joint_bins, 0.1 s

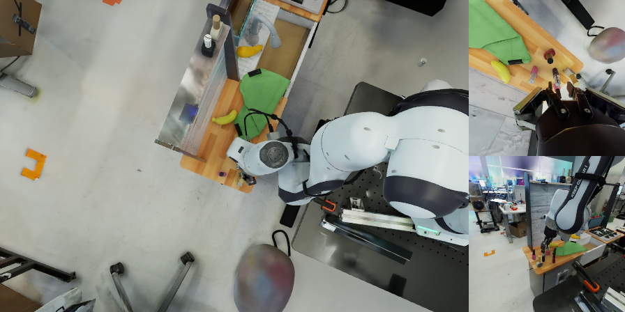R joints -4 53 11 -117 -24 181 -12, 573 131 102, 18 15 -97, -63 78 1, 39. Camera 584 162 1259, 2 -5 -100, -91 -42 0

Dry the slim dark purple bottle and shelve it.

129 130 127 129 128 129 128 117
